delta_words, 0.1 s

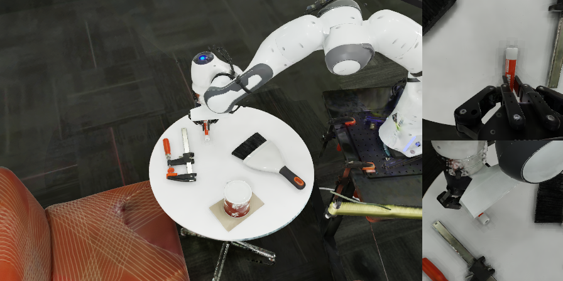R -28 1149 1013, 1 100 1, -100 1 -10, 16. Camera 1173, -1 77 64, 100 1 0

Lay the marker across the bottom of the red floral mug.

R right 14 up 54 near 39 tipaway 0 close 16
